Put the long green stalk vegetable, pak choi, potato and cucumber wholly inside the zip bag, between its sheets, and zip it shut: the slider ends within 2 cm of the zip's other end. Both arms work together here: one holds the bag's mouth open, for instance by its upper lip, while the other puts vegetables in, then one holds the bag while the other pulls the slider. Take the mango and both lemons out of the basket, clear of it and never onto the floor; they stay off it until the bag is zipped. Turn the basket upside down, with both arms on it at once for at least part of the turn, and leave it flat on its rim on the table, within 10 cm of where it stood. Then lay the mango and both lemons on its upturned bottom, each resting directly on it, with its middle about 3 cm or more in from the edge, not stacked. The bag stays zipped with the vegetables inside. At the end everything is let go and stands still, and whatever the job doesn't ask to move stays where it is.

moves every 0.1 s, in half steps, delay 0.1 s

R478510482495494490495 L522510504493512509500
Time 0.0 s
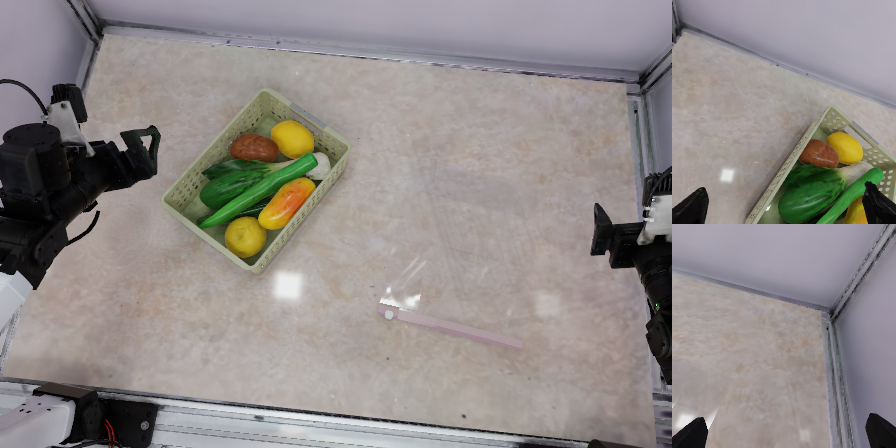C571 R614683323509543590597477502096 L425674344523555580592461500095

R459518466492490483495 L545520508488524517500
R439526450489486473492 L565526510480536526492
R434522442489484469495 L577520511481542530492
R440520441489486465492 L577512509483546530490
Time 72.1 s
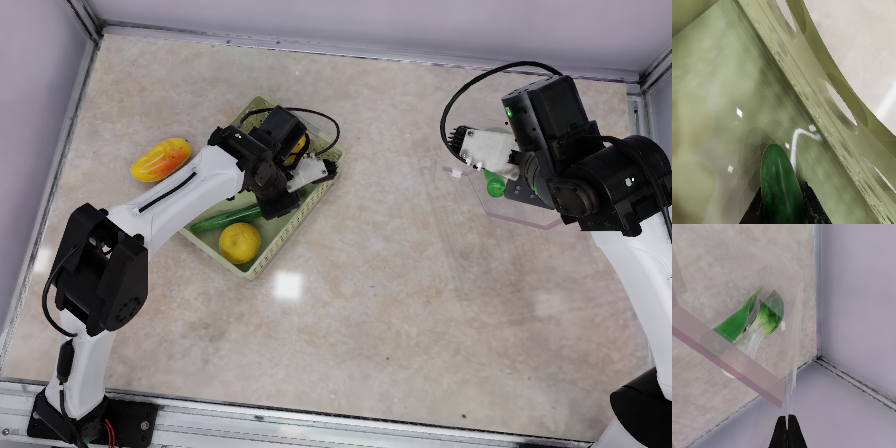C571 R566658332518580557521440577001 L480727339521598507535499406022

hold
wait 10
R495510490498502500500 L500470500502502498500
R490520481494504503500 L502440500504504498500
R487528471492504503500 L506410501504506496500
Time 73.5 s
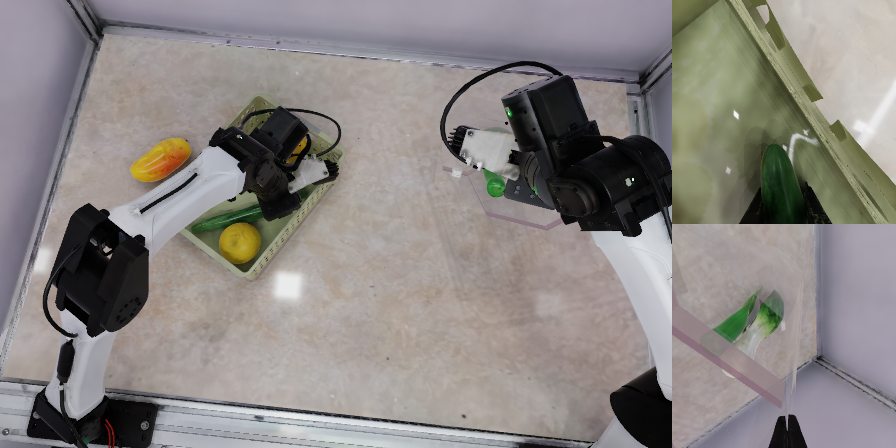C571 R566658332518580557521440577001 L480727339521597507535499406022

R489526471492504503500 L508408503505506493500
R487520465492502503500 L513384505509508491500
R486510461497502506500 L510378499509510491500
R486512455495502507500 L510362495509510491500
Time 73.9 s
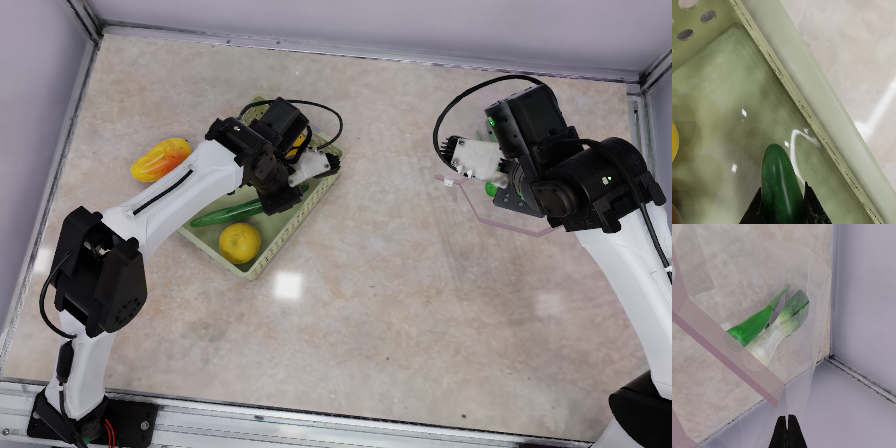C571 R565664330520583552523444580001 L481721339522597506535498406022

R488506459497502506500 L510376497511510491500
R486506459495502507500 L516378482513514489500
R484512455493502507500 L523382468513518489500
R483518451491502507500 L530380461515520487500
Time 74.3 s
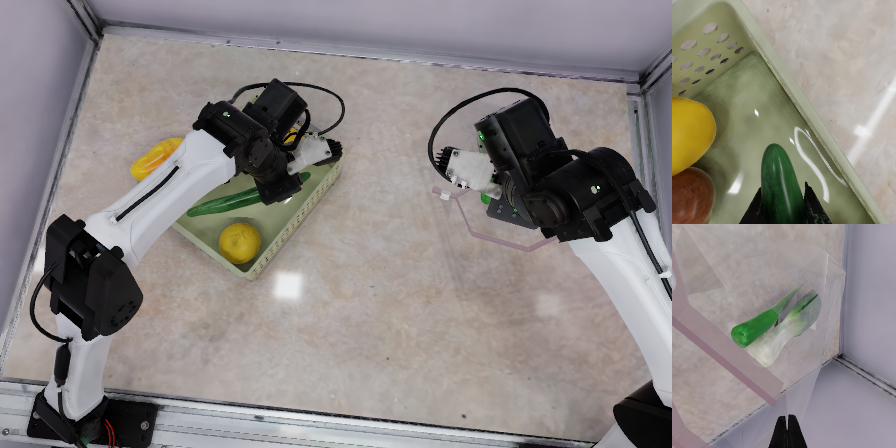C571 R563667326520584550525447581001 L482709340525596509534500406022

R480526444489502507500 L544376454518524480500
R480528440489504509500 L549380445522524478500
R485520445491504509500 L542398452520522480500
R482522443489504509500 L541416444518522480500
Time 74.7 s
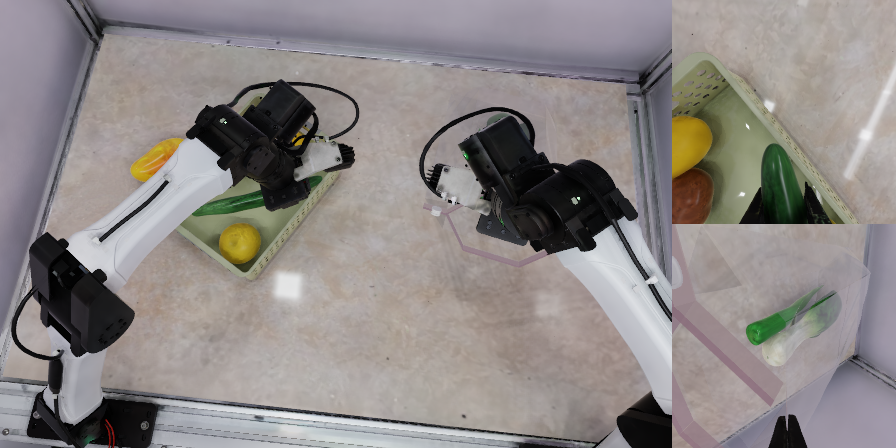C571 R561672321520587545526451583001 L488697333531594511526503403022

R480524444489504511500 L545428443520522480500
R485520449489502509500 L548432439522524478500
R488510461493502507500 L556422434526526473500
R495496472497500506500 L560412436529526469500
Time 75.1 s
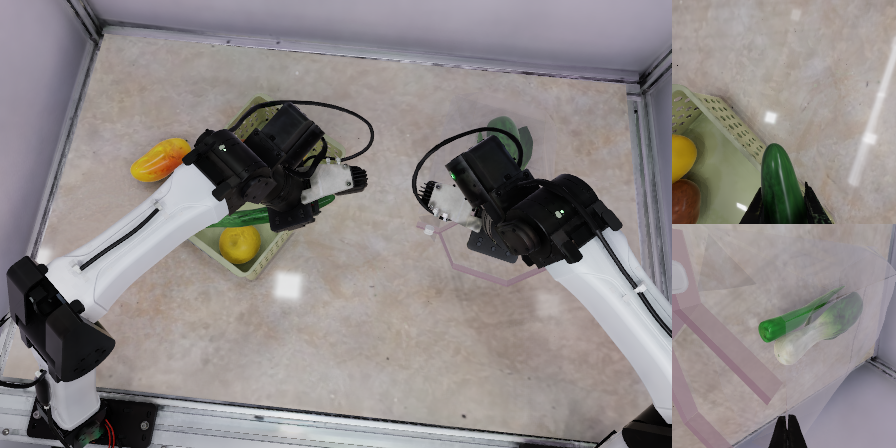C571 R559676316519590540529456585001 L493693323537592512517506402022

R498494476 L558410438529526469500
R500494478 L556414438529526469500
R500494478 L556418436529526469500
R500492480 L554422435529526469500
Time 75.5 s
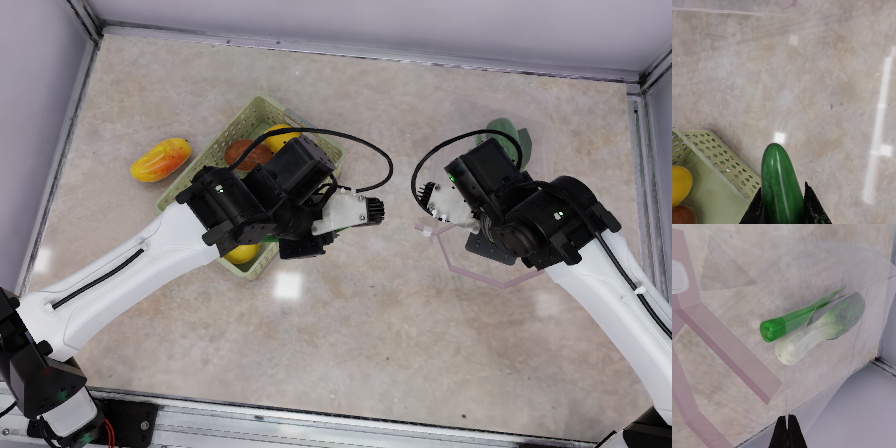C571 R558677315518590540531457585001 L501686312548586515507513401022

R499494486 L552420433529526467500
R499502490 L552416435529526467500
R501506494 L548416435531524465500
R504508496 L548418433531524465500
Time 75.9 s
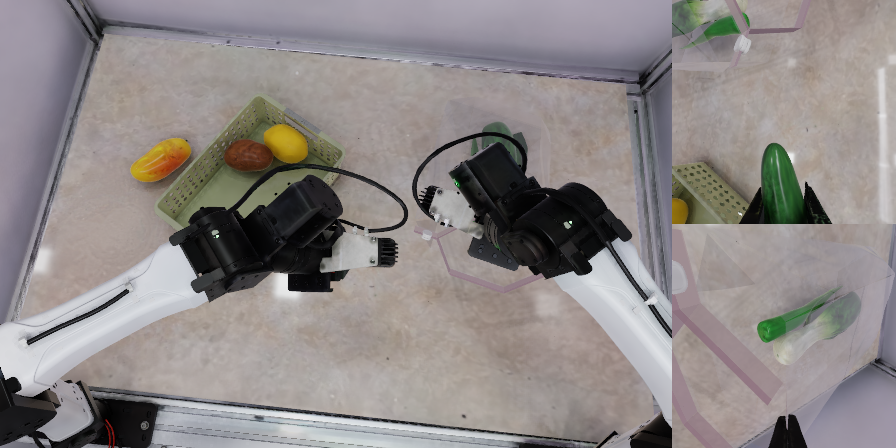C571 R558675313515590540531457585001 L507681299558580515497520402022

R504504498 L546420431533524465500
L544420431533524465500
L544418435535524465500
L540420434535524463500
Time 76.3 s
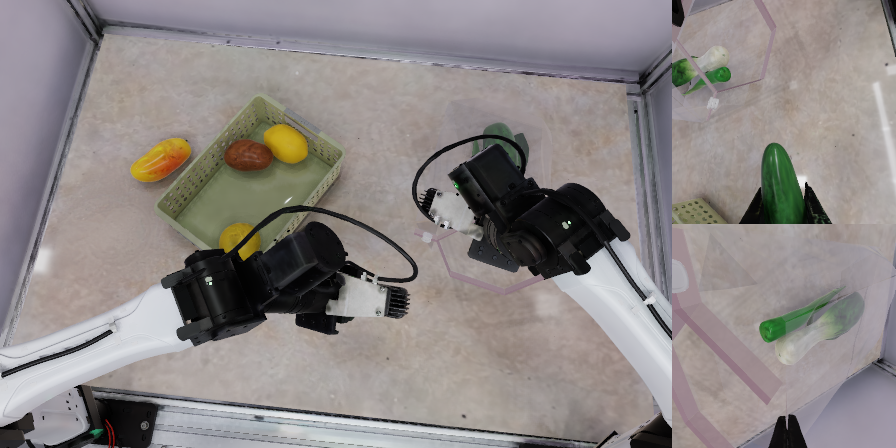C571 R558676313516591539530458585001 L513676286569572512487529405022

L540420434535522463500
L538422432536524460500
L540420432536524458500
L542422432538526454500
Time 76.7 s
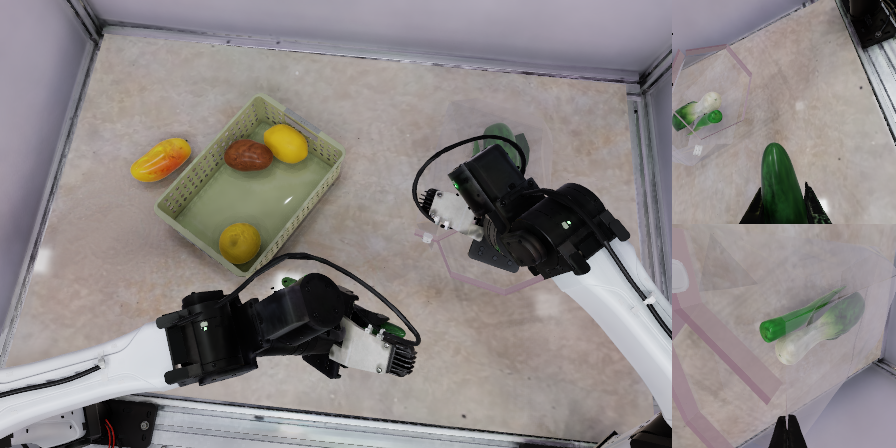C571 R558676313516591539530458585001 L517673273578562508478540411022

L546420433538526452500
L550422437539528450500
L553420441539530448500
L556424452541532446500
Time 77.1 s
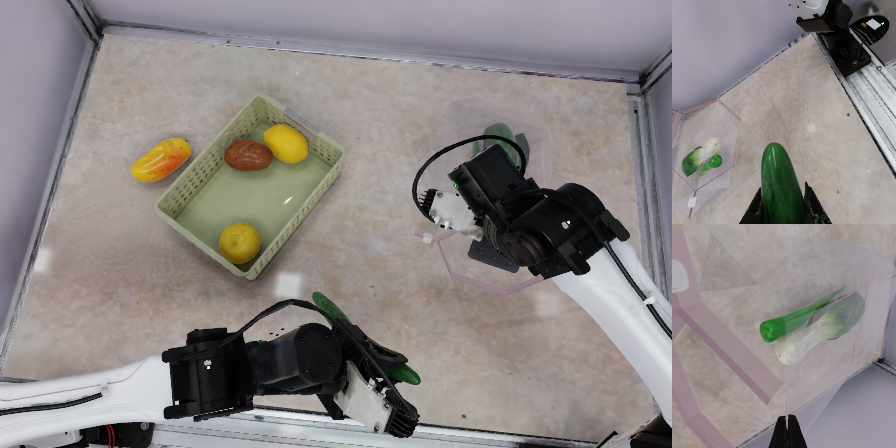C571 R558676313516591539530458585001 L523671261586551502471553420022

L558428458539534444500
L563440466539536444500
L565454468539538448500
L563462470539540448500
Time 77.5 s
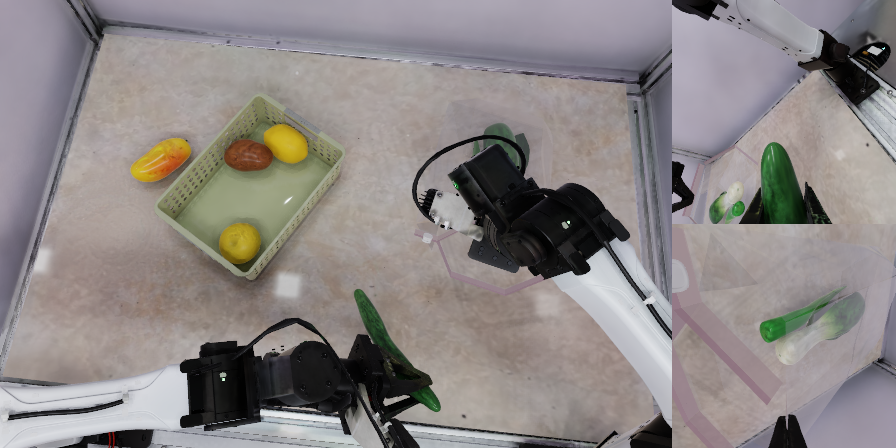C571 R558676313516591539530458585001 L530668255594534494471569433022

L562460474539540446500
L556460480537540446500
L549462487533536451500
L540458494530530455500
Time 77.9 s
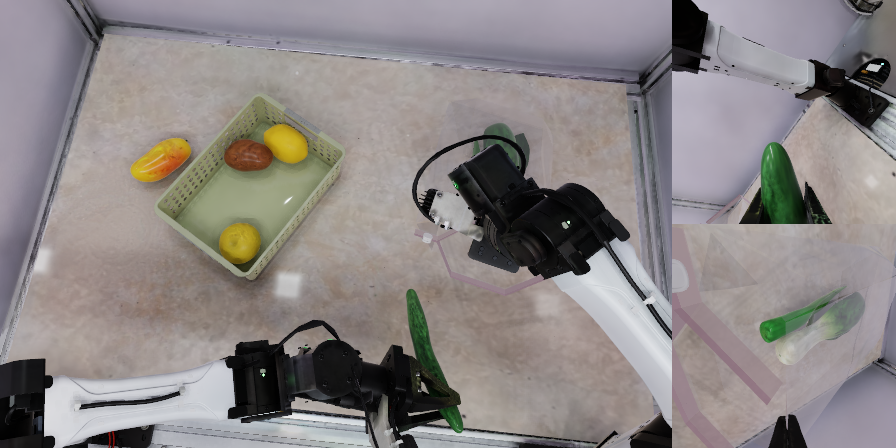C571 R558676313516591539530458585001 L539672250595522479470580448022

L532448497528524457500
L528436497524520457500
L528432501522516460500
L527436505520514462500
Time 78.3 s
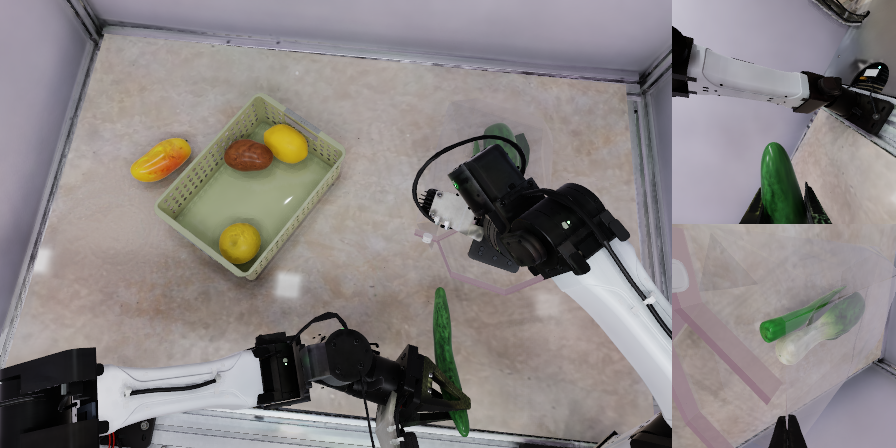C571 R558676313516591539530458585001 L543675249594514469473587458022

L525444508519512466500
L525448508519512468500
L521448506515510472500
L517446506514506475500
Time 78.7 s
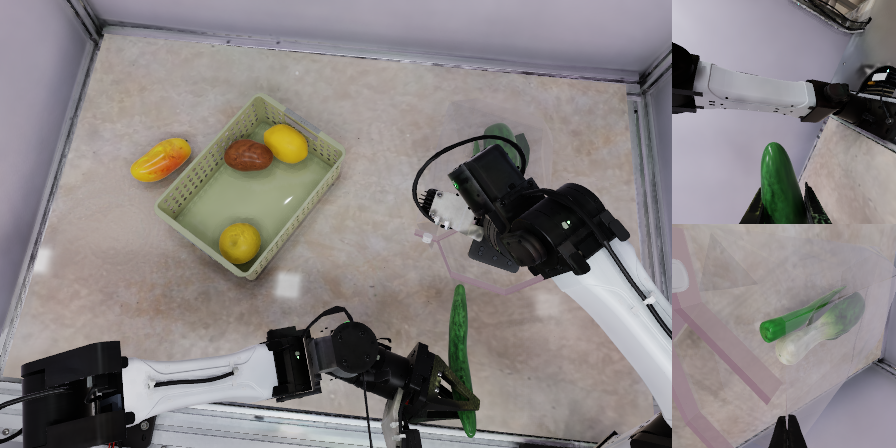C571 R558676313516591539530458585001 L546675249593509463477590463022

L511446507512502477500
L509446507510500479500
L509450509510500481500
L509452509508500483500
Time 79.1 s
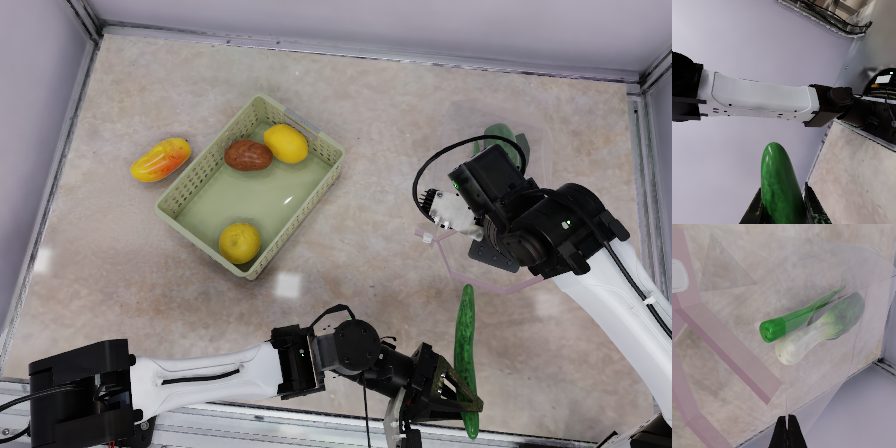C571 R558676313516591539530458585001 L546674249592507461479592466022

L509458509507498485500
L505472508505498489500
L502490504
hold
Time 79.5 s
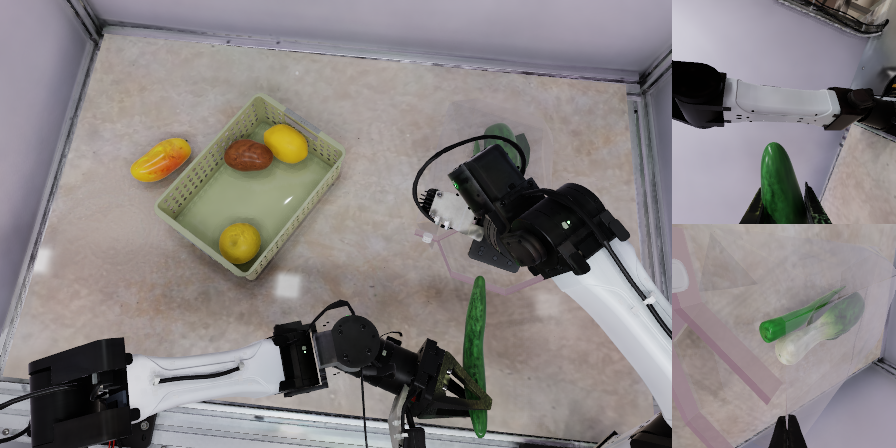C571 R558676313516591539530458585001 L547668250592501461486594469022

hold
hold
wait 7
L506514525500496502500
L513526551500492504500
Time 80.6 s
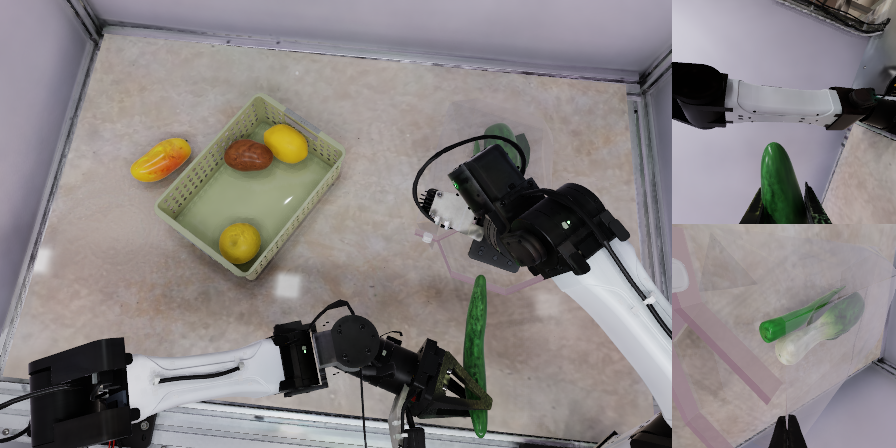C571 R558676313516591539530458585001 L547668250592501461486594469022

L517538573499490506500
L518542581499490506500
L517540573501492506500
L516534567500494504500
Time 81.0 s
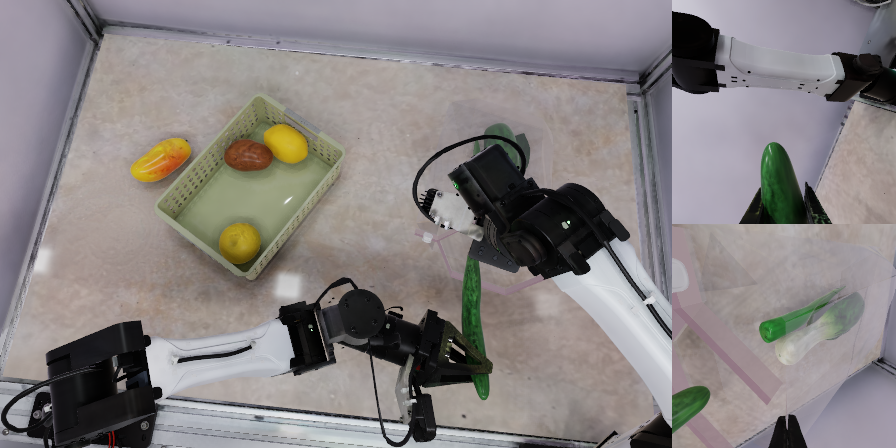C571 R558676313516591539530458585001 L550673262595503468486594468022

L516534561500496504500
L514536563500496504500
L512540563501498506500
L512542561501498506500
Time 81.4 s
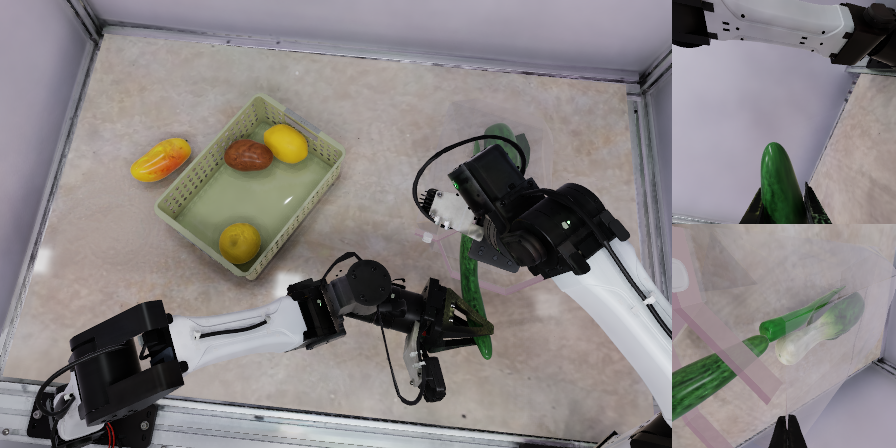C571 R558676313516591539530458585001 L553679275597504474487594467022

L510542559501498506500
L509544555
L509544553501500506500
L509546553
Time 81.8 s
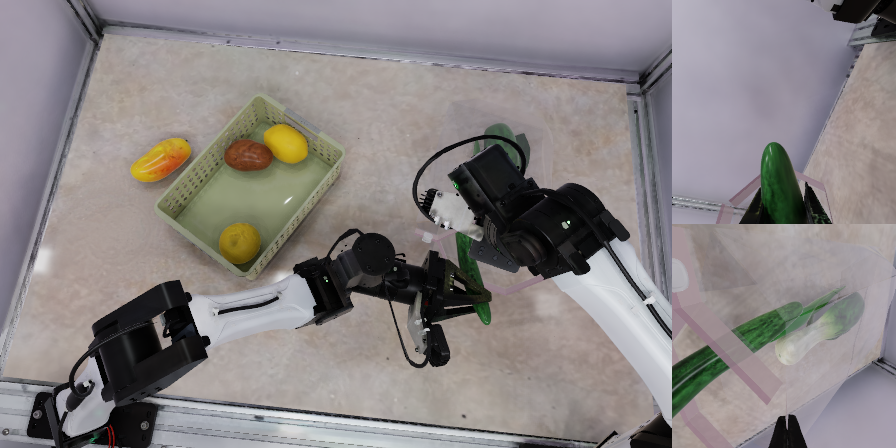C571 R558676313516591539530458585001 L556685286598506479487593467022

L507544554501500506500
L507542552
L503532530498502504534
L501520508498504504534
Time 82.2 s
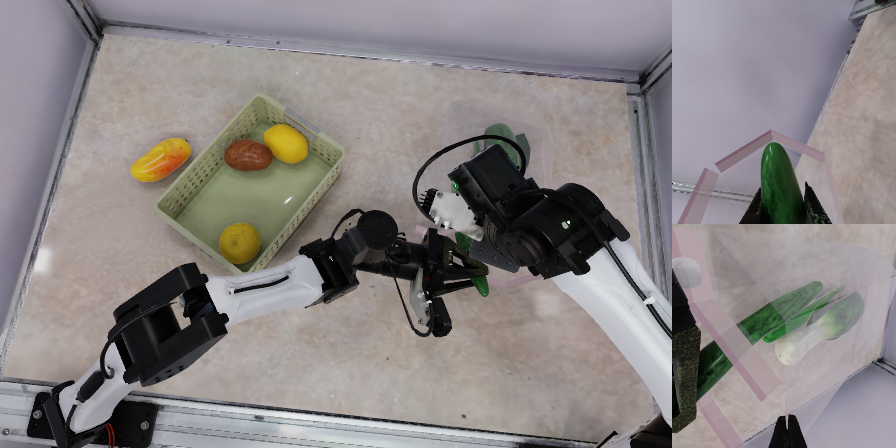C571 R558676313516591539530458585001 L557690296598507482487593467022

L499510490498506504525
L499506486498506502500
L499504486498506502500
L499504486498506502500
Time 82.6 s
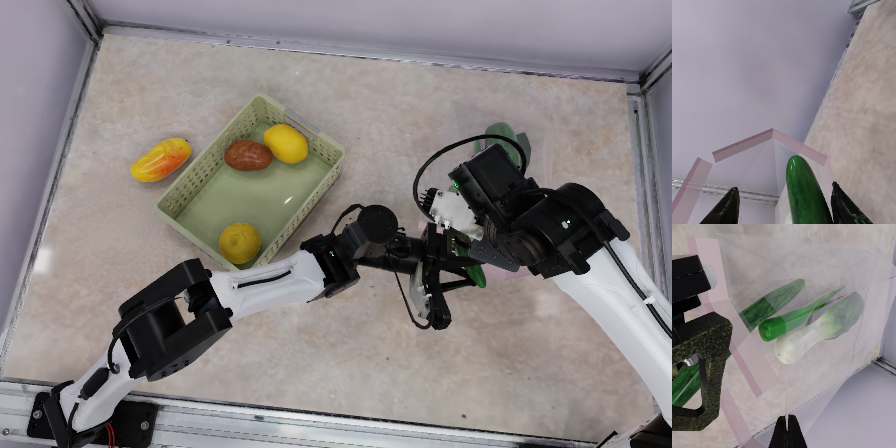C571 R558676313516590540530457585001 L557692299598508483487593467056

L499504488498506502500
L472498485
L446492483
L422484479
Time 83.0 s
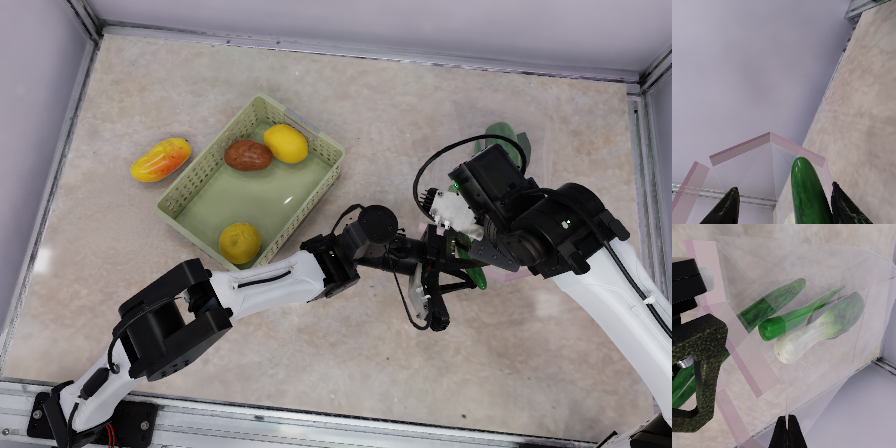C571 R558676313516590540530457585001 L556694297598509480484593466056

L410452485502500498500
R506492503 L409432497502496502500
R504492502 L412420508502494504500
R504492502 L438434506502494504500
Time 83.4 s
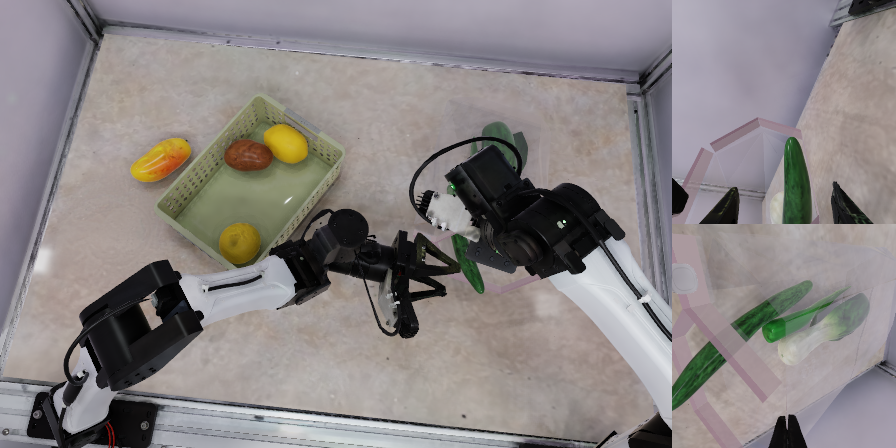C571 R557677312515591538530459586001 L544691295597513481481592465056

R502494502 L439444510501494510500
R502494502 L437460512496492518500
R502494500 L439480512494492523500
R510476519508498497500 L430476523493490527500
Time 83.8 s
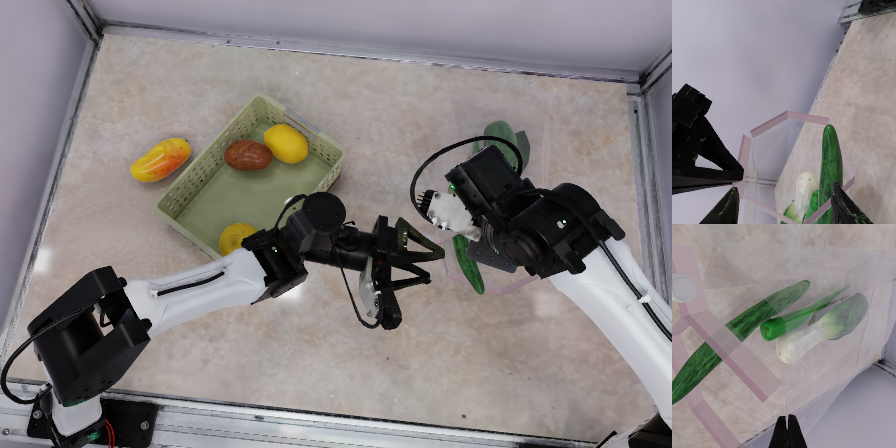C571 R558676313516591539530458586001 L536681298598515485480592465056

R518458536512496497500 L426480525493488531500
R525442556518494494500 L421496536490486539500
R526438566520494494500 L418498544490482541500
R526446564517490490500 L421502552492480543500
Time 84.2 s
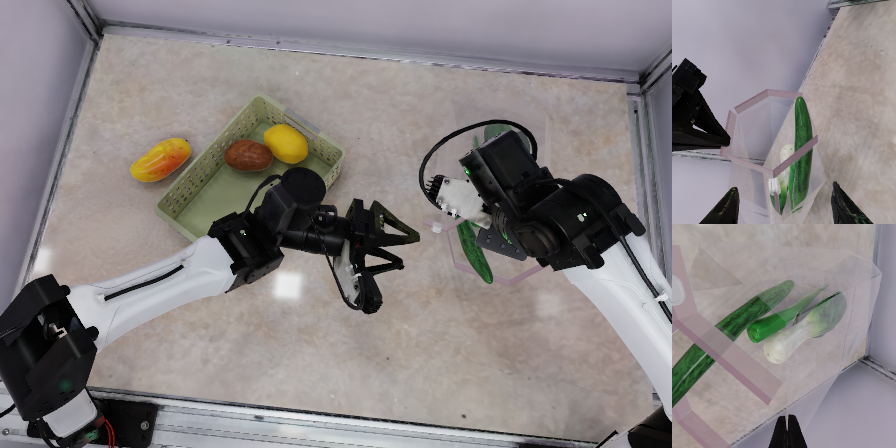C571 R560671316516588544530453583001 L528678302596526489472588461056

R524450564515490491500 L421514554490480545500
R524450564517488488500 L421524554490478547505
R524446564517488490500 L421530554491478549505
R514464545511490491500 L421536552491478549506
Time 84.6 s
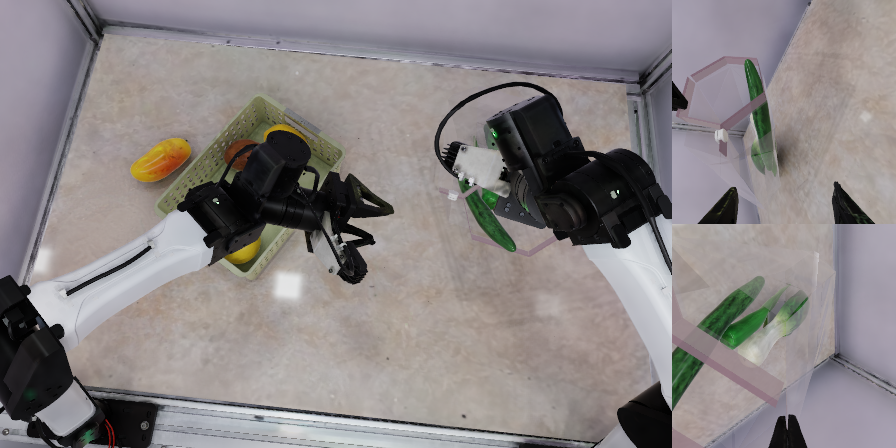C571 R565661327518583553526444579001 L517677313589545497459579454059

R505480528507492493500 L421542552489478551500
R499496512502494496500 L419552554487478553500
R494504505 L419564556485478556500
R494504505 L417564552485478556500
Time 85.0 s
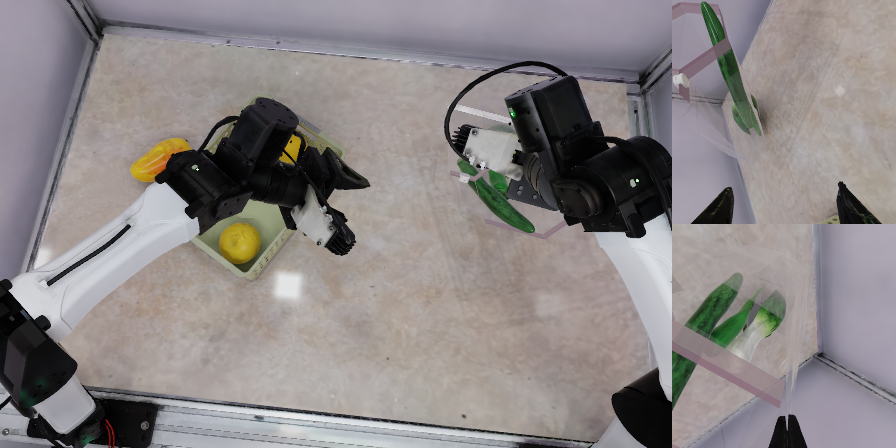C571 R567657331519580557523440577001 L507678322579561504450569448063

R495504507 L414560550485478554500
R495504507 L412556549485478554505
R495504507 L412552549485478554505
R494502505 L410552549489478551505
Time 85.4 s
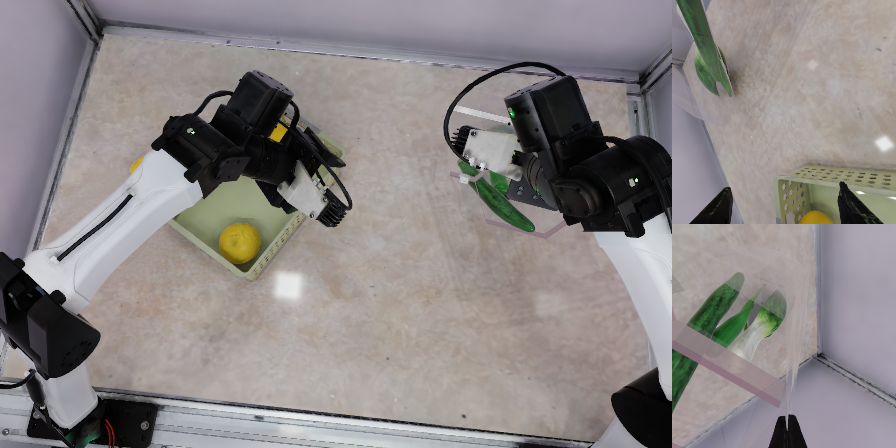C571 R567658331519580557521440577001 L498683332564576509443555439066

R494500505 L410550547491480549500
R496498504 L408550545492478547500
R496498502 L410546547496478545500
R496498502 L412544549498476544500
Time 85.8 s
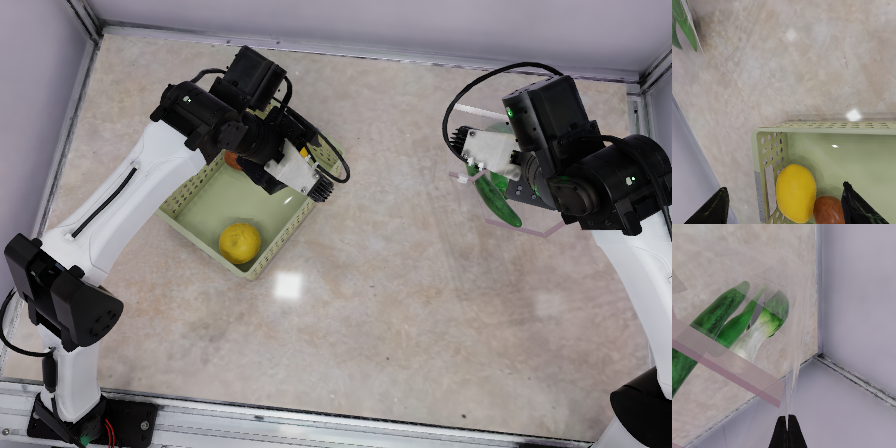C571 R567658332519580557521440577001 L488688342548587513440543432069

L412542549498476542500
L413540553500476542506
L410542551500474542506
L429534531499480534500
